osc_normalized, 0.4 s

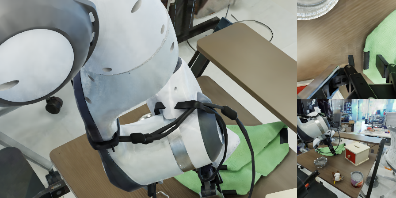R 621 7 28, 28 -18 -94, 54 84 0, 42. Camera 204 -396 854, 38 59 -71, 84 -54 0

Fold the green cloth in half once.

[-0.004, -0.001, -0.039, 0.003, -0.007, 0.000, 0.95]
